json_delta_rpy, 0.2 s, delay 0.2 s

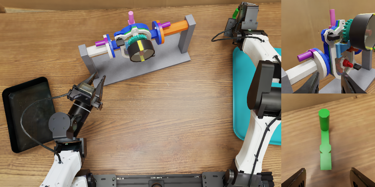R 604 -347 70, 68 -21 -71, -29 -96 1, 51. L 319 182 240, 89 -45 9, -44 -89 -13, 26. Camera 30 42 908, 33 2 -94, -2 -100 -2

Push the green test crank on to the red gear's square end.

{"right": {"position": {"x": 7.0, "y": -1.7, "z": -8.1}, "rotation": {"roll": 0.3, "pitch": -0.2, "yaw": 0.2}, "grip": 0.53}, "left": {"grip": 0.29}}
